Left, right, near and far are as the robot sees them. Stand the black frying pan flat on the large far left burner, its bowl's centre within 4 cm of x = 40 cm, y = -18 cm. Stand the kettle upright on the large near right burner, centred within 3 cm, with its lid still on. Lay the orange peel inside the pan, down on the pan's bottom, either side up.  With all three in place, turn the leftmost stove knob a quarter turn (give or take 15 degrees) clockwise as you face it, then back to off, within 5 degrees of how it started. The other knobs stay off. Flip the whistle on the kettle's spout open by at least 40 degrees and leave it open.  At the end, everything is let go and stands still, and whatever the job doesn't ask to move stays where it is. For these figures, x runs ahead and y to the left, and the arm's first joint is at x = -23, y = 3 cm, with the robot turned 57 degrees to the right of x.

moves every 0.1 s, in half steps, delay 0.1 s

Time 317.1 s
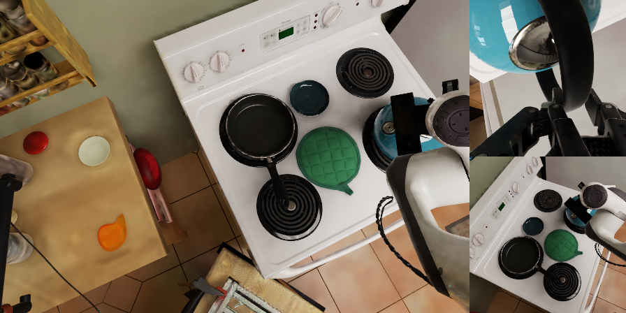C575 R630650320558572539483464592029e553568193

R502518475503506502490
R502518475503506502490
R503518473503506502490
R502518475
R502518475
R502518475
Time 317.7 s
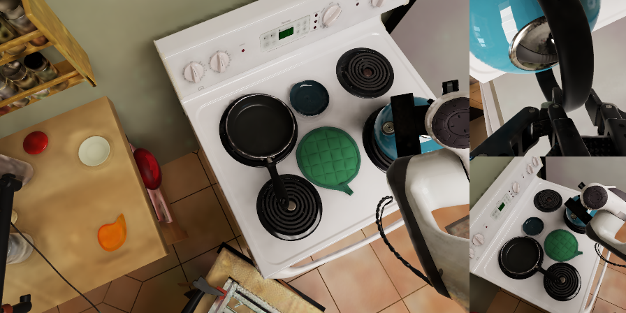C575 R630650320559571539484463592029e553568193

R502518475
R502518475502504501531
R502518475502504501531
R502518475501504503531
R500510481500502500523
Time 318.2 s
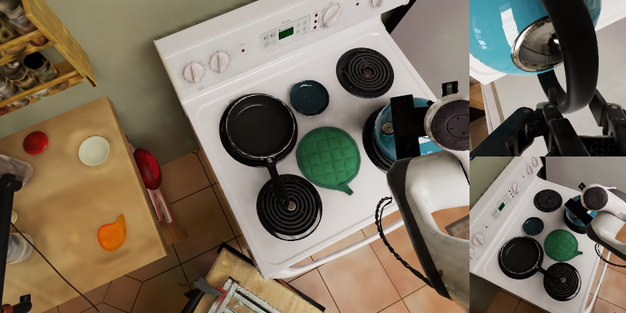C575 R631651319559571539485463592041e553568193

R497504486500500500514
R494496494500500500505
R493492496
R493492496
R494492498
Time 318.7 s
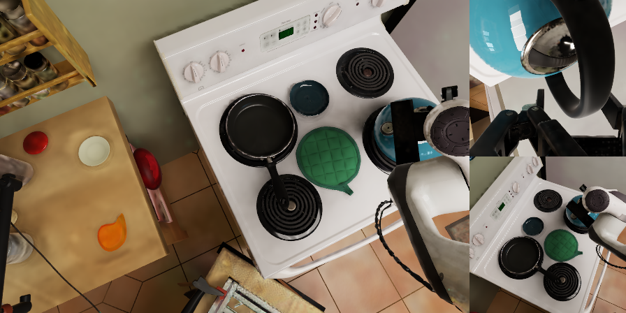C575 R631653317559572538486463592060e553568192

R496492500
R496494502
R498496503
R498498503
R500500504
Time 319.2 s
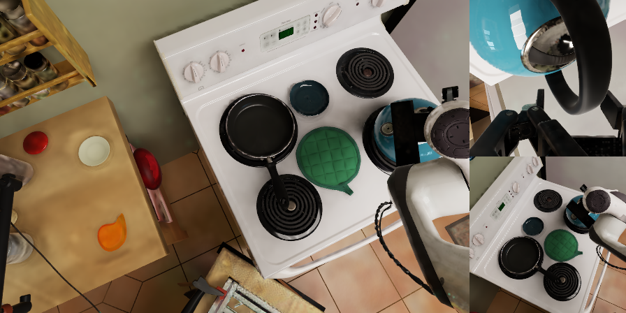C575 R631652316559571538485463592060e553567191

hold
R485484493
R473466483
R449454472
R432448461497498501500
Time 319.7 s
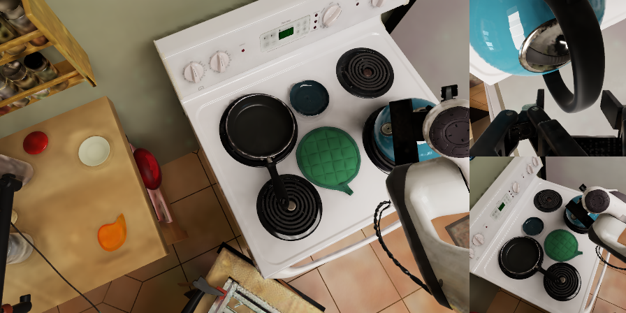C575 R629650316559571539485462591060e551567189

R414458456492488502500
R406470453485478505500
R401488455480470506500
R401500457478468505500
R402508460478466505500
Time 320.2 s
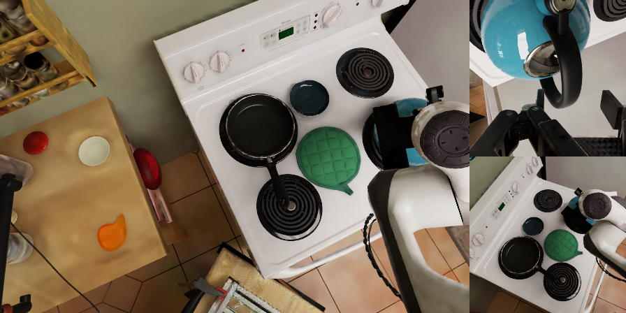C575 R613644311554574540478467592060e545563179

R401510465478466505500
R401510465478466505500
R402506467480466506500
R404506468480466506500
R404504468481466504500
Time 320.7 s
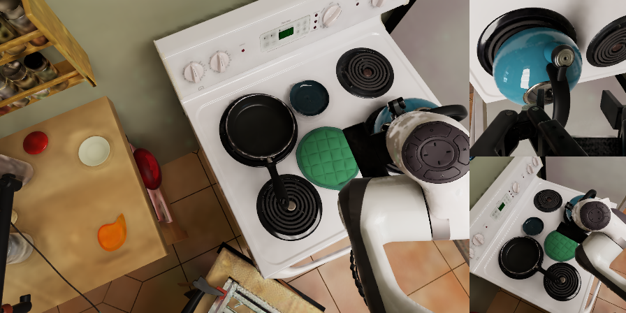C575 R594646306543581540460477589060e541561171

R405504470481466504500
R404504471481466504500
R404504471480464506500
R405504474480464506500
R406504475481464507500
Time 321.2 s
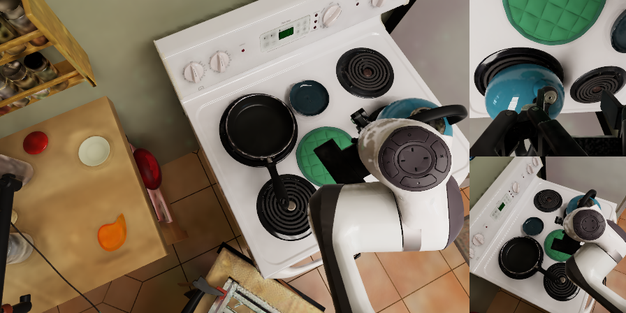C575 R576648301532587537444487582060e539561164

R406502475482466505500
R406504475482466505500
R406504475482466505500
R405504477481464507500
R407504478481464507500
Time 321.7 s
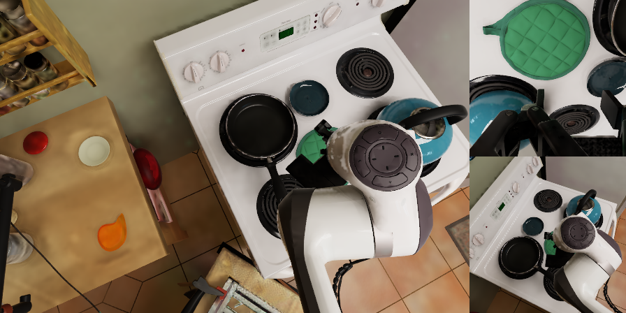C575 R558650296522592531429494570060e538561160

R407504478481464507500
R409504479482464505500
R409504479481464507500
R408502481481464507500
R409502482481464507500
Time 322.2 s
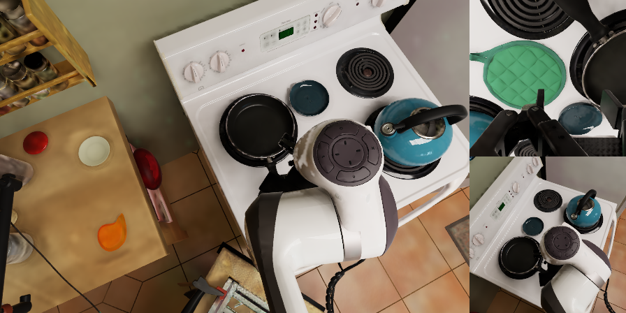C575 R539653290513597523416499554060e539561159

R409502486481464507500
R408504488481464507500
R407506490481464507500
R407508492480464509500
R407512492480464509500
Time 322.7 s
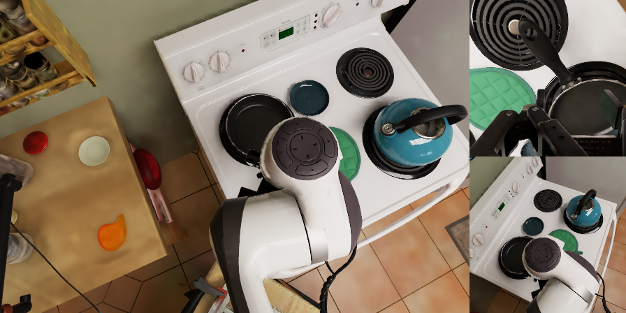C575 R522655282506599513406501534060e539561159

R408514495486464507500
R408514495491462506500
R406516494497462505500
R406516491500462504500
R406518487502462504500
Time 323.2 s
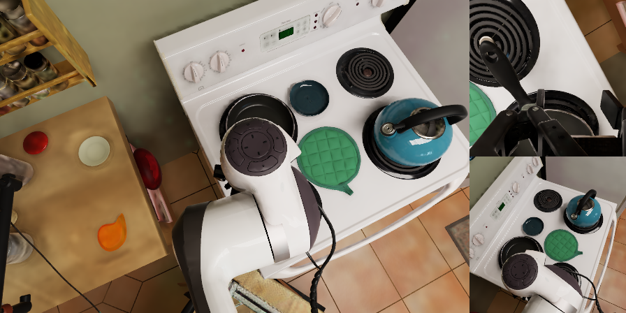C575 R505659277501600505401501513060e538561162

R406522487504462505500
R408526488507460504500
R408528488508460505500
R409530486507460507500
R407530485507460507500
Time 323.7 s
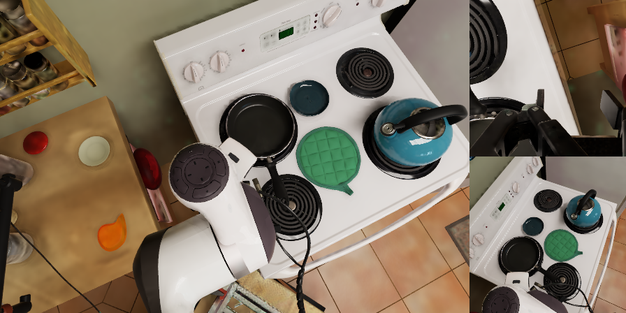C575 R488663270500600506401501489060e536561163

R407532485507460507500
R407532485507460507500
R405534484507460507500
R407534482506460509500
R407534482505460508500
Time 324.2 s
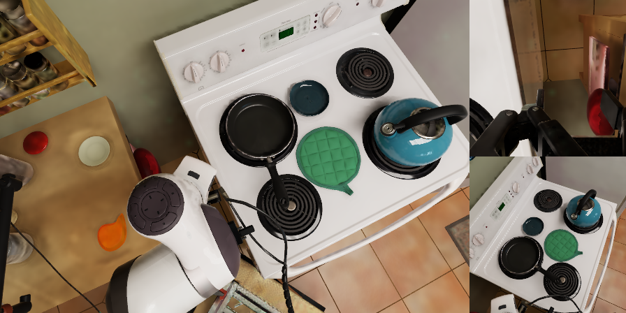C575 R473669263497600508406500465060e535561164

R405534481505460508500
R405534481506460509500
R402536482506460509500
R403536480506460509500
R403536480505460508500
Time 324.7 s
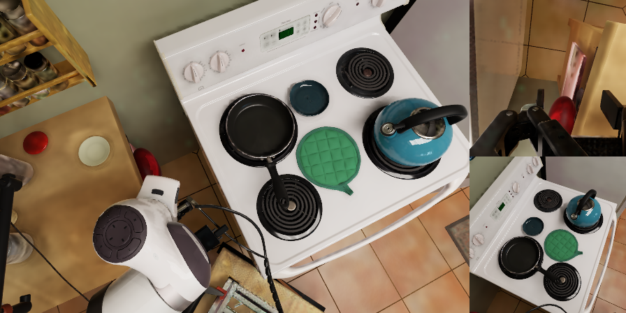C575 R458675256494599508418500443060e532561167

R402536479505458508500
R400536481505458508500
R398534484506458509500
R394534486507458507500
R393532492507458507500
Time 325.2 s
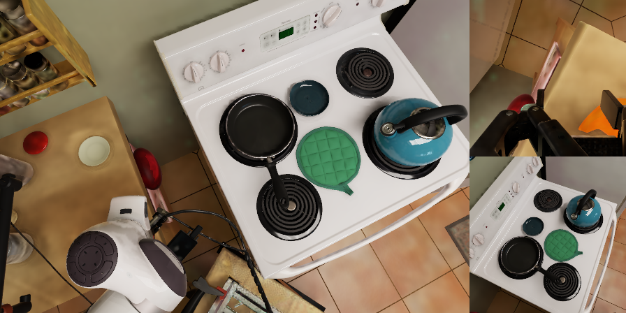C575 R443682247490599507434499425060e527562173

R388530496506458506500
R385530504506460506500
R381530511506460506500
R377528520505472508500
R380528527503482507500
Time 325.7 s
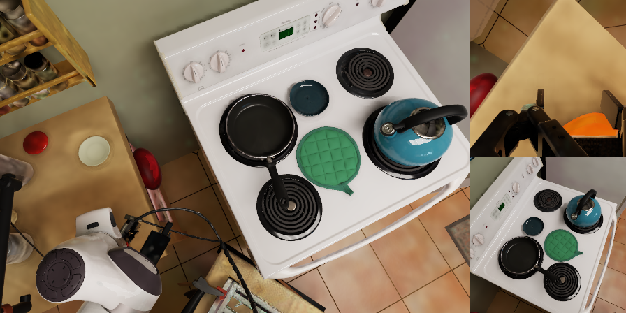C575 R427688242488599507453500412060e521565180

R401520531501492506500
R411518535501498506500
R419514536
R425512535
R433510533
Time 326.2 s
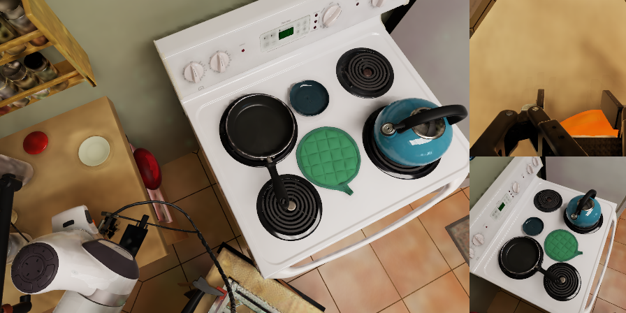C575 R414691243485599506460500409060e514569190

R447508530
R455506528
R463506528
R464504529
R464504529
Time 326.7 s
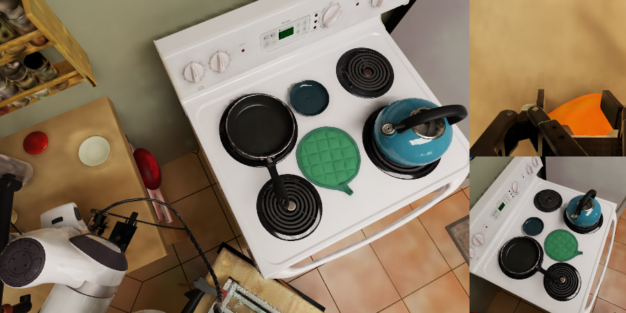C575 R407692244484599506460499408060e510572194

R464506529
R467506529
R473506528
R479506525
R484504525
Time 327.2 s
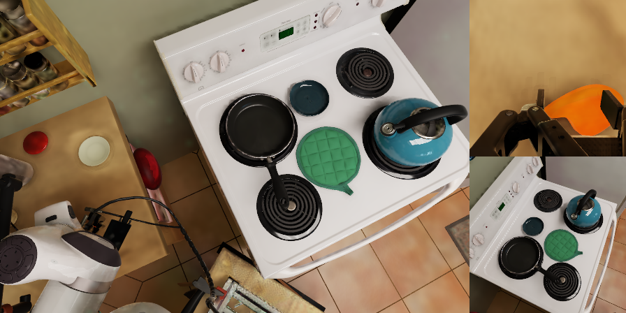C575 R404693245484599505460499408060e508574196

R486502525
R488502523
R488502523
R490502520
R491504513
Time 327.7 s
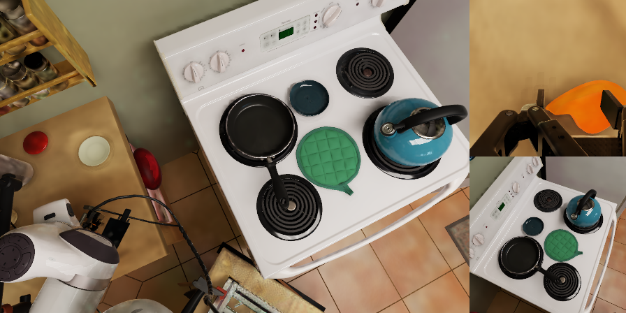C575 R403693247484599507459500409060e508575196

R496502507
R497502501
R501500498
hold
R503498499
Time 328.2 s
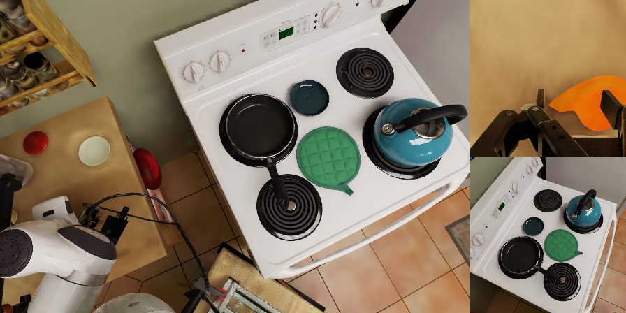C575 R402693248484599507458500409060e506576197

R503498499
R503498499
R503498499
R503498499
R503498499
R503498499
R503498499
R503498499
R503498499
R503498499
R503498499
hold
R486498496502498501500
R467498493502496501500
R445500488502494504500
R427500488501494506500
R436506492500496504500
R437512495500496504500
R440516497
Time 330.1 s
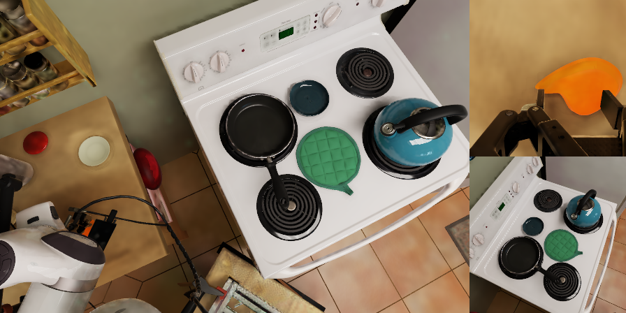C575 R395691246482598509462501408060e504577197

R442514498500496504500
R448514500
R452514500
R458512502
R461512501498498503500
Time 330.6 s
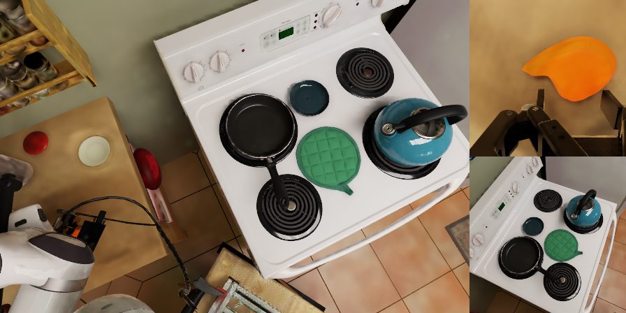C575 R388692245481598509464501407060e501580199

R461512501
R462512499
R462512499
R469514499
R476514501
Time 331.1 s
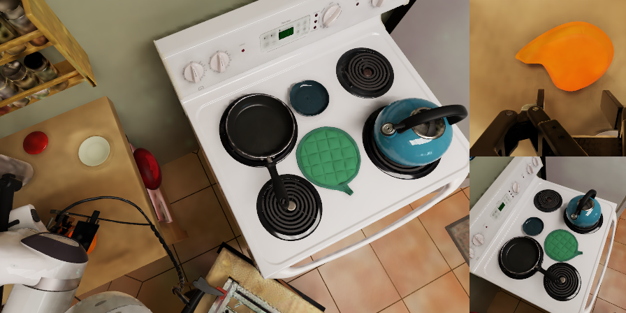C575 R384692245479597509465501406060e499581200

R480514501
R484512502
R484512502
R487510501
R490508501
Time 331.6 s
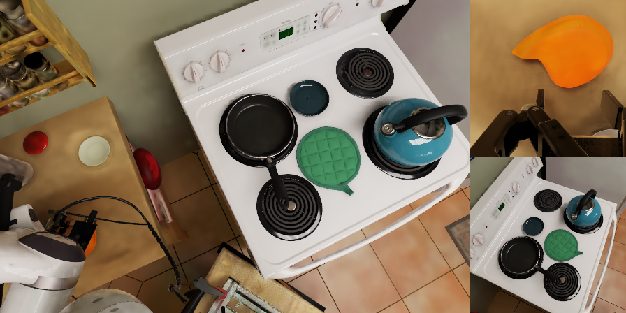C575 R383692245479597508465500406060e498582200

R493504500
hold
hold
hold
R503498499
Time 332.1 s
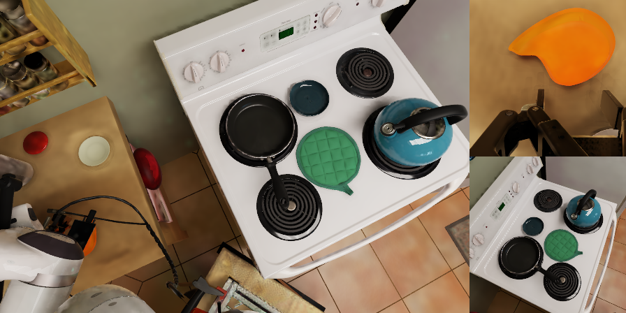C575 R381693245479597508464500407060e497584201

R504498498
R504498498
R504498498
R504498498
R504498498
R504498498
R504498498
R504498498
R504498498
R504498500
R504498500
R504500500
R504500500
R503500499
R503500499
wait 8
R494502501500498500486
R488502504500498500486
R488512504500498500489
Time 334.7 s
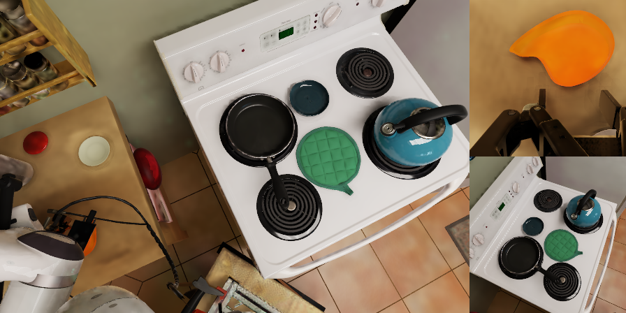C575 R382693245479598508464500407052e497583201

R488520504
R489526502
R489530502
R486528503
R485524505
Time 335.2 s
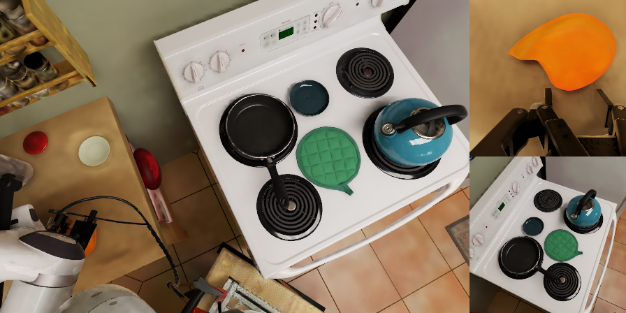C575 R382695245480598508465500406046e497584202

R508518498501494503500
R530514494501488503500
R556510487500482500500
R577504481500476500500
R592500476500472500500
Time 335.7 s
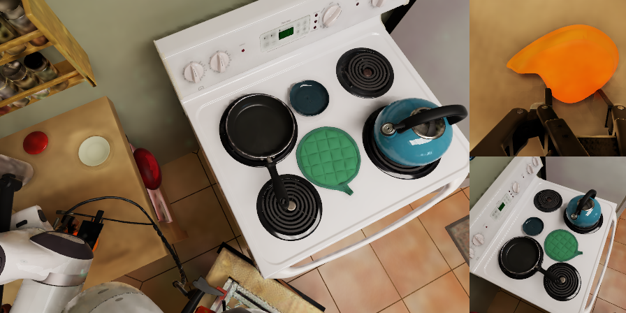C575 R386698244481598507468500405046e499583202

R599500472498470499500
R602500468498470499500
R601500465498472499500
R599500464498472499500
R598500466498472499500
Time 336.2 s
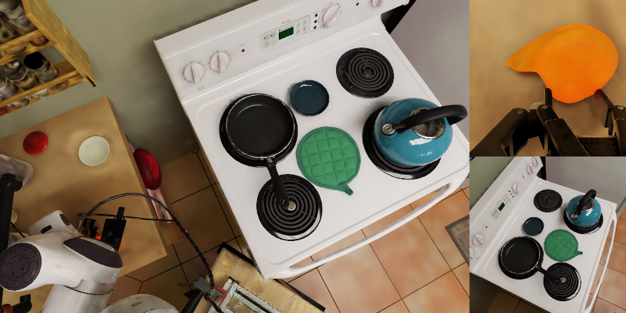C575 R403698240483598504483501401046e508575198

R598500466498470499500
R599500469500470500500
R592498469500462500500
R584498469500458500500
R558498476501464503500
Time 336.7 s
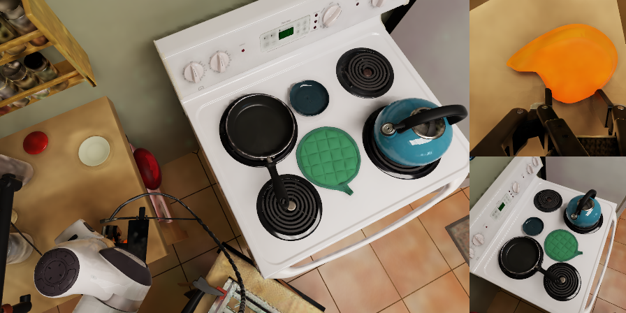C575 R421698235486599500501500400046e516569190

R548498481501464503500
R539498485501464503500
R532496487501466503500
R524496489500472504500
R521496490500476504500
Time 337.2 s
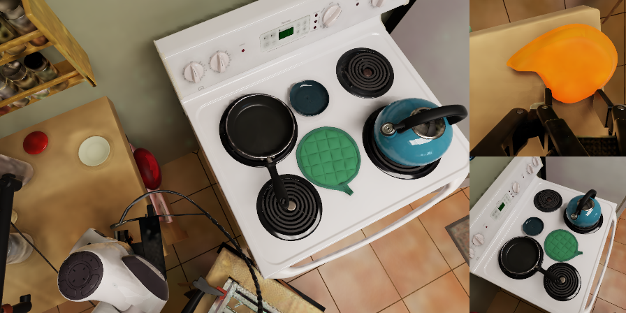C575 R430698232488599497520500402046e520566183

R517496492500478504500
R516496494501478503500
R514496493499478502500
R513496494498480503500
R514496493498480503500
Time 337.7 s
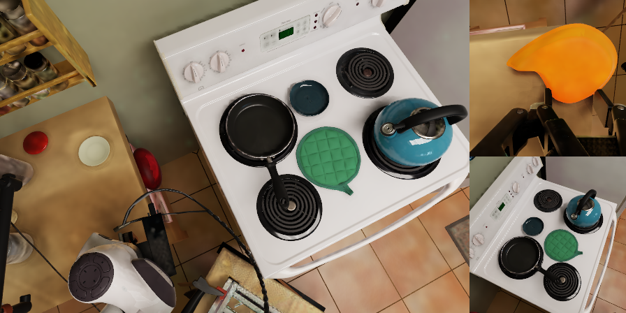C575 R435698231488599497531501405046e522565180

R509496494498484503500
R503496495498488503500
R499496494498492503500
R496494495496492502500
R493494496496494502500
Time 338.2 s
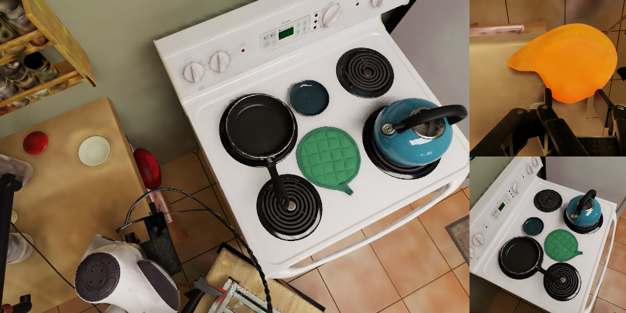C575 R437698230488599497536501407046e522564178

R492494497496494502500
R492494497498496503500
R491494499
R491496499
R492496502
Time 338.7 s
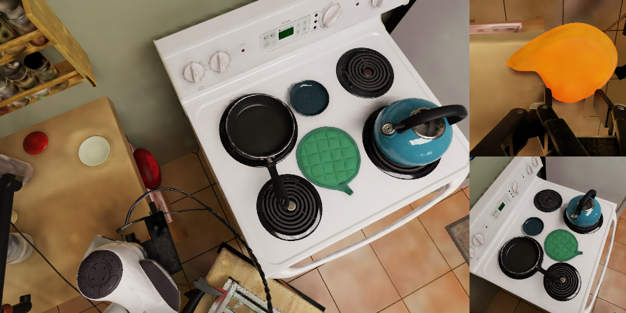C575 R437698230487599495538500407046e522564178

R493496503
R495496504
R494496506
R494496506
R495496504
R498498503
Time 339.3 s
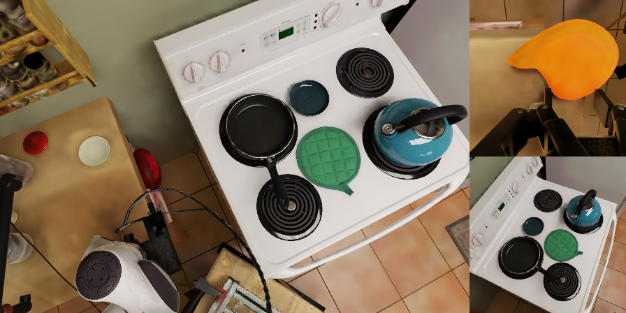C575 R436698230487599495538500408046e522564178

hold
hold
hold
R497492498500500500540
R495482497500500500540
R495482497500500500539
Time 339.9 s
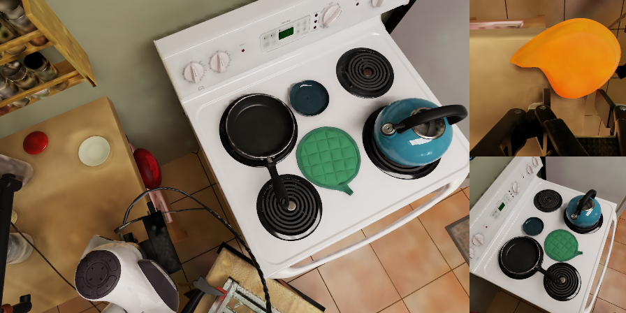C575 R436697230487599495538501407053e522564177

R498484496500500500529
R507492497499512497520
R516498498499524497511
R523502501500538496500
R531504503500548496500
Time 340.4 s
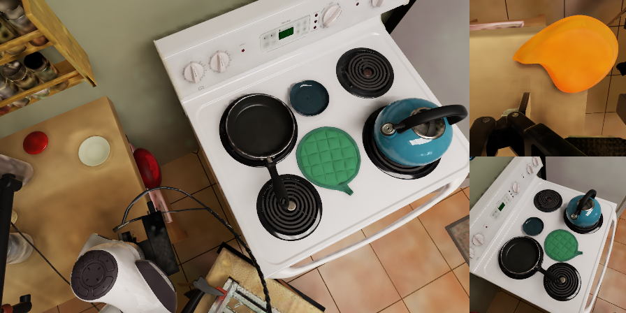C575 R436695230486599495533500406087e523564176

R538506503502554494500
R540508504502556494500
R542508506504558493500
R542508506504558493500
R541508507506558494500
